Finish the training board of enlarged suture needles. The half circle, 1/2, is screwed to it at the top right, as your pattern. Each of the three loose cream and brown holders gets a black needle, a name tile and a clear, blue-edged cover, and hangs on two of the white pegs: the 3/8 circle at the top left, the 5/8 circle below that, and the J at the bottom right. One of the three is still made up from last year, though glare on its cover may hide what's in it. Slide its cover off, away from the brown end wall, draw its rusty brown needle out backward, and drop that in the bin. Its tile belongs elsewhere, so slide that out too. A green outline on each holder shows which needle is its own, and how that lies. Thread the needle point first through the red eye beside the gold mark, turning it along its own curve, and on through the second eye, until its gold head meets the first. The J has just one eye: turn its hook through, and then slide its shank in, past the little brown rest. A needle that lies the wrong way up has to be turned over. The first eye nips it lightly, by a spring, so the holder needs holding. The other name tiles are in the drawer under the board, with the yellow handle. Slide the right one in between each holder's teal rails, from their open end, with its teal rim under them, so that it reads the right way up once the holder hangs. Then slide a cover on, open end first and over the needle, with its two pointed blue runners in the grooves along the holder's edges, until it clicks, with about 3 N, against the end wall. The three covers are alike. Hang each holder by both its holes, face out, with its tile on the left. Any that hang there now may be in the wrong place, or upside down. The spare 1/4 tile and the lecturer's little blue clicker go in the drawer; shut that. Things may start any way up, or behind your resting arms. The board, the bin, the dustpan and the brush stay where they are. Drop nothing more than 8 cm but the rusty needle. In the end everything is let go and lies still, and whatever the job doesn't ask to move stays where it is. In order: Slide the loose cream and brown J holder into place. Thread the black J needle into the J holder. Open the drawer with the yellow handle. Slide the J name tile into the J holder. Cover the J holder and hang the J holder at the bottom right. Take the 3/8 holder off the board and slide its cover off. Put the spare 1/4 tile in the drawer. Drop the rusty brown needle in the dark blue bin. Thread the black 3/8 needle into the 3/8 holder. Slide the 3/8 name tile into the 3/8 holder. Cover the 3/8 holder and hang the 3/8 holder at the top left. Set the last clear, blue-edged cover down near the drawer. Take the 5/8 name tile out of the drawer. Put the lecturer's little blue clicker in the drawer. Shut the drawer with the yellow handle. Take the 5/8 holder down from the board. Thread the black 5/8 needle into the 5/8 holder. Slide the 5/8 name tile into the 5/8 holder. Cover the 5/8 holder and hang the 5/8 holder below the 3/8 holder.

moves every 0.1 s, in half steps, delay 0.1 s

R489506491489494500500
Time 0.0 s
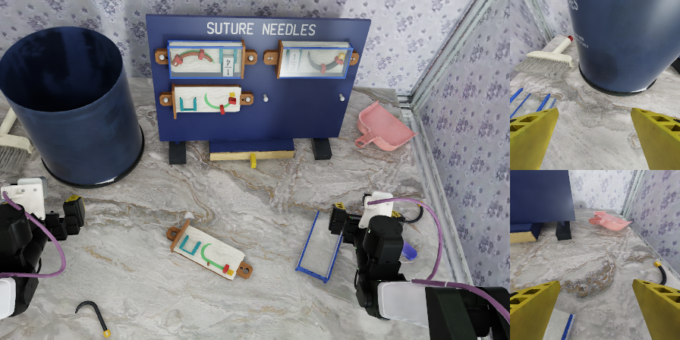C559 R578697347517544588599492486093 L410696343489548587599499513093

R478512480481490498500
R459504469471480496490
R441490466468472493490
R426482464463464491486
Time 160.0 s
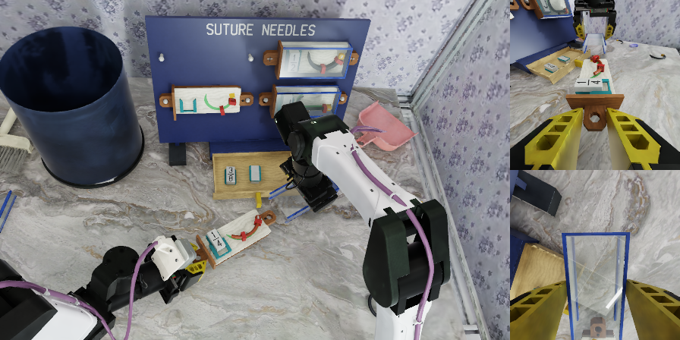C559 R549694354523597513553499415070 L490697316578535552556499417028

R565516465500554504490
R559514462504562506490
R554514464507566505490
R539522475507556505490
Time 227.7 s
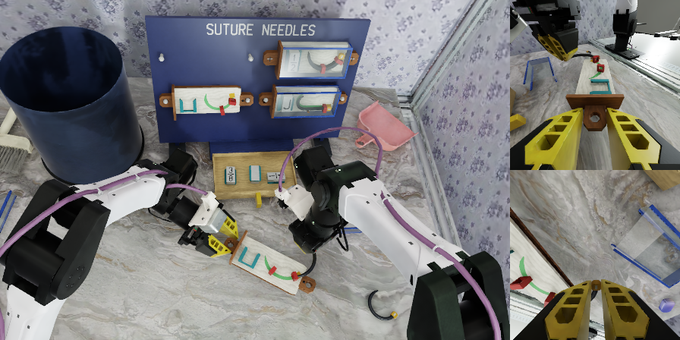C559 R545694324499600499577501564011 L506697322585532459456500410028

hold
R503502503
R504504506
R504502506
R504502506
R502500505
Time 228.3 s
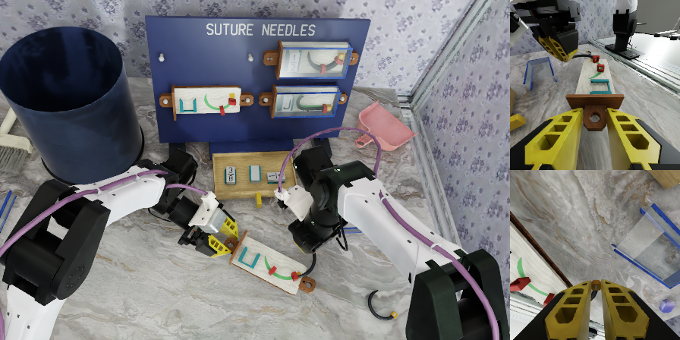C559 R545695324500600498577501564011 L506697322585532459456500410028

R502498505
R502498505
R502500505
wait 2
R496500500
R489500500
R484500497
R482498497
R475496494
R473494493
R475494492
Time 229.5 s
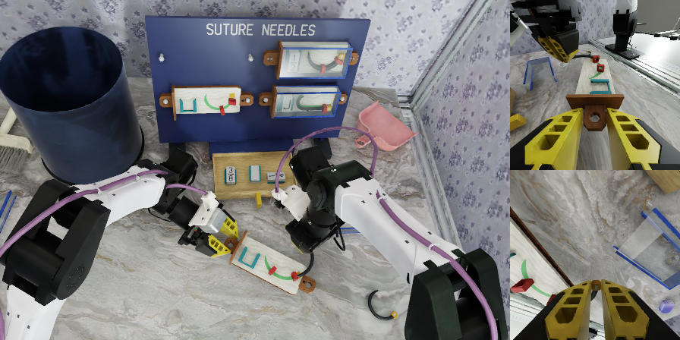C559 R543695324501600499576500565011 L506697322585532459456500410028

R475494492
R483492489500516504490
R490492487500526504490
R498492484500538504490
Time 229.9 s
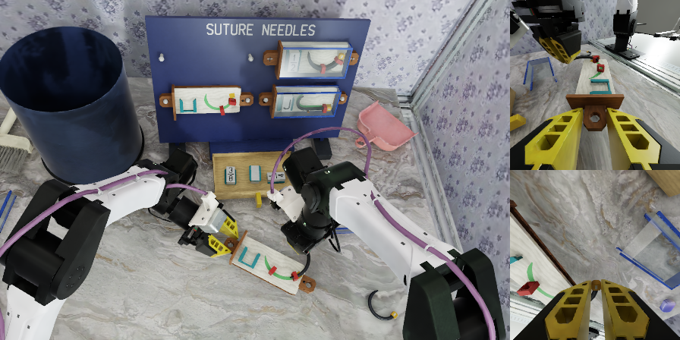C559 R542695324501600500577499563011 L506697322585532459456500410028

R502492481500544504490
R503492477500550504490
R504490476501552507490
R502490475503554508490
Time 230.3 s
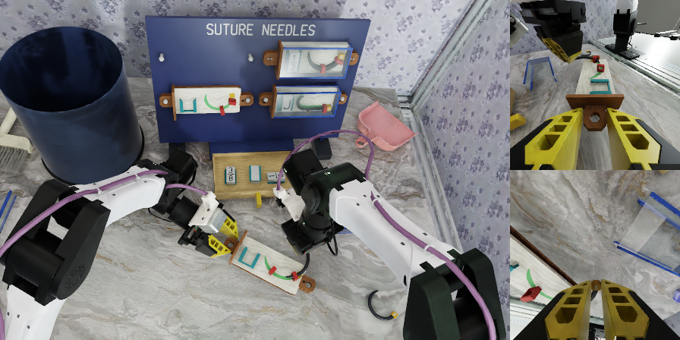C559 R543695322503600499587498549011 L506697322585533459456500410028

R500490474503554508490
R498490475503554508490
R499492478503554508490
R499492478503550508490
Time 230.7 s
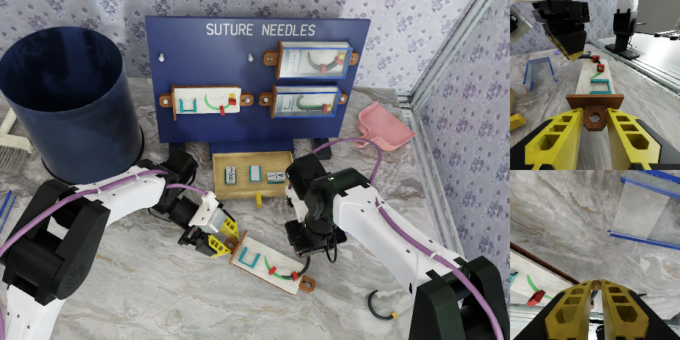C559 R544695320503600498597497524011 L506697322585532459456500410028

R500492480503548508490
R497492481505544509490
R494492482505540509490
R490494483505536509490
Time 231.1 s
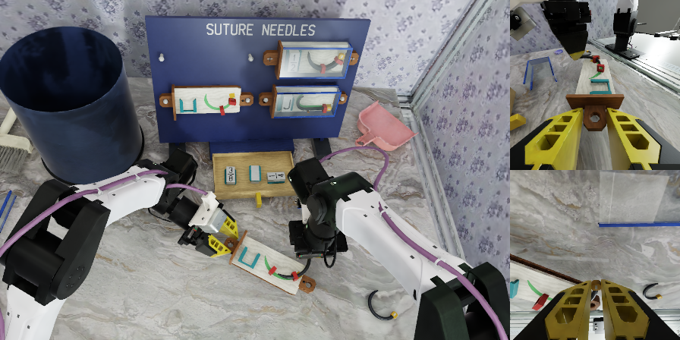C559 R545695318504600498600497507011 L506697322585532459456500410028

R487494484505532509490
R488494488505524509490
R487494490505516509490
R486492492505510509490
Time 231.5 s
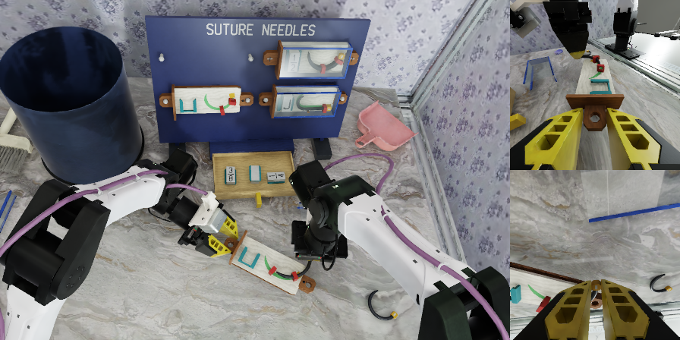C559 R545695317504600498600496494011 L506697322585533459456500410028

R485492494505506509490
R485492494505504509490
R485492494505504509490
R485492494503502508490
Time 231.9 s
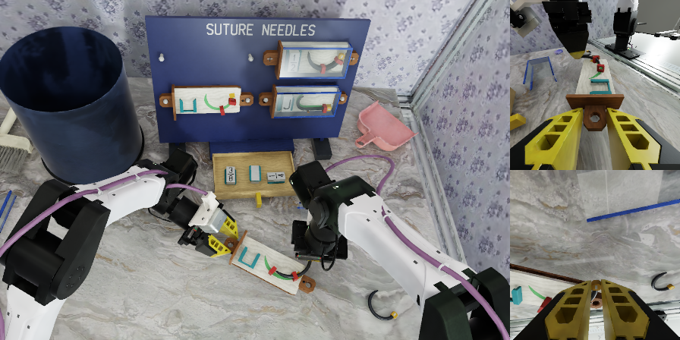C559 R545695317503600499600497491011 L506697322585533459456500410028

R487494495501500507490
R490498498499500506490
R493500497
R496500498
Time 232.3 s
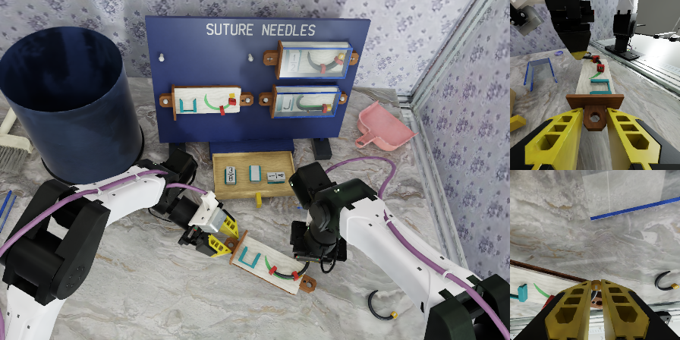C559 R544694316501600500600499490011 L506696322585531458456500410028

hold
hold
hold
hold
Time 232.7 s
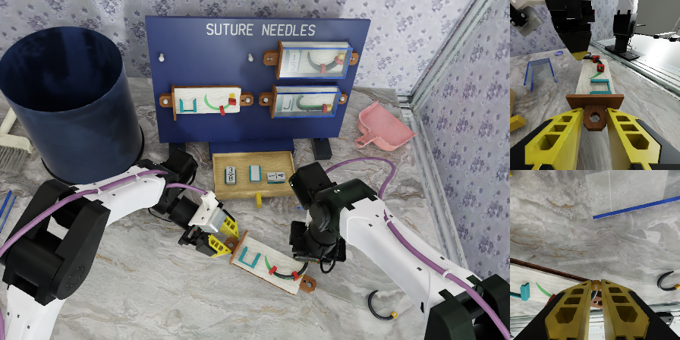C559 R543694316500600500600500490011 L506696322585531458456500410028

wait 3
R500500496501502498490
R497500492499504497490
R495500487499516497490
R496500483499528497490
R495500481499538497490
R492500477498544499490
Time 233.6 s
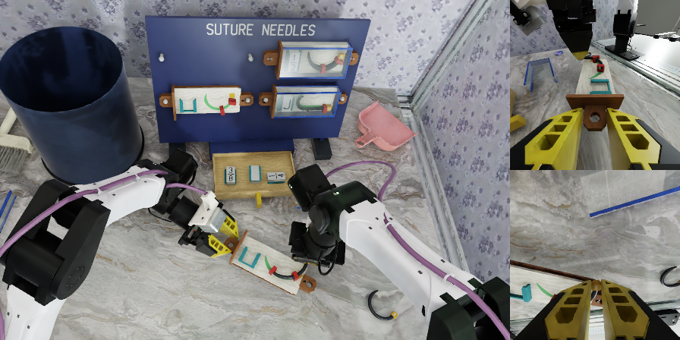C559 R543694314501600501598499480011 L506696322585531458456500410028

R490502478497548501490
R488502477497550501490
R488502477496552500490
R485502479496552500490
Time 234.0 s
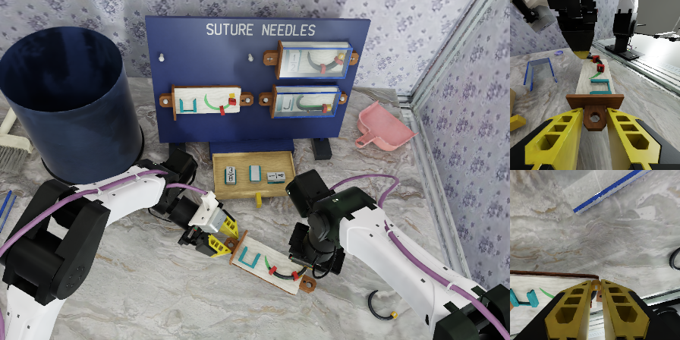C559 R543694313501600501592499461011 L506697322585532458456500410028

R485502479497550503490
R487500479497550503490
R487498484497542503490
R488500486497536503490
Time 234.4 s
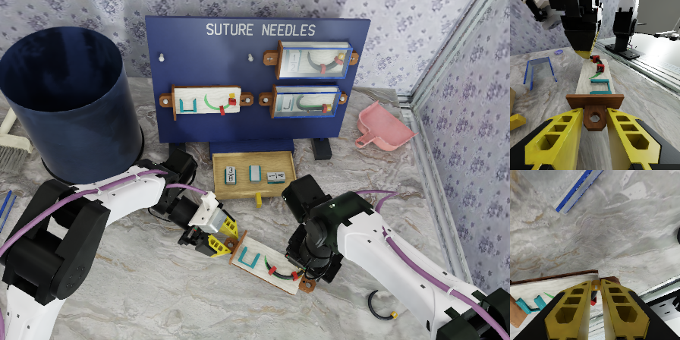C559 R542694310501600501579499438011 L506697322585532459456500410028

R491500490497524503490
R493500491497514501490
R497500492497508501490
R496500494
